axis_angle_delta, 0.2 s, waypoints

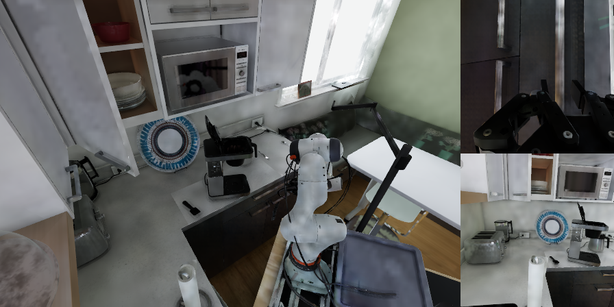R 179 -506 132, 86 -4 -51, 48 -28 83, 36. Camera 72 612 1208, 35 -72 -60, -90 -44 0

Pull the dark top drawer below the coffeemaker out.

position: 0.3 -0.8 0.2; rotation: -0.54 -0.82 -0.17 1.7; gripper: 3.6
